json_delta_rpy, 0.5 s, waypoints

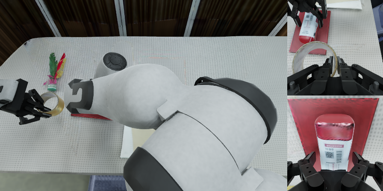R 459 180 39, 3 34 -94, -100 8 0, 76. L 360 337 135, 0 -50 -86, -100 0 0, 9. Camera 120 -24 835, 42 1 -91, 3 -100 0

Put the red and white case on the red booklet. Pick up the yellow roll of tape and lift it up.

{"right": {"position": {"x": 2.1, "y": -0.2, "z": 28.1}, "rotation": {"roll": 0.0, "pitch": 0.2, "yaw": 0.0}, "grip": 0.85}, "left": {"position": {"x": -0.1, "y": 0.2, "z": 0.1}, "grip": 0.00}}
